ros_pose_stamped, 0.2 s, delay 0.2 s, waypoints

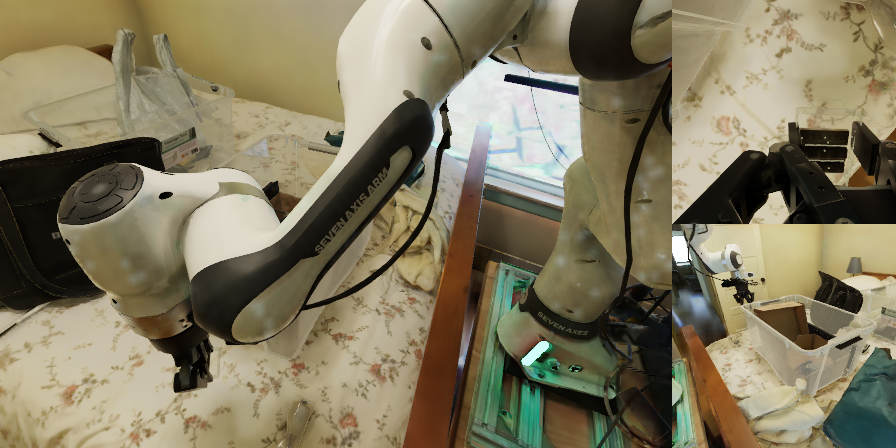R 494 391 213, 4 -14 -99, -64 76 -13, 41. Camera 211 571 716, 32 -72 -62, -89 -45 5
pose: {position: {x: 0.4939, y: 0.3909, z: 0.2128}, orientation: {x: 0.340, y: -0.938, z: 0.073, w: 0.005}}
gripper: {position: 0.0414}

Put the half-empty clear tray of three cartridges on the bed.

pose: {position: {x: 0.5021, y: 0.4056, z: 0.1371}, orientation: {x: 0.341, y: -0.938, z: 0.065, w: -0.005}}
gripper: {position: 0.0028}
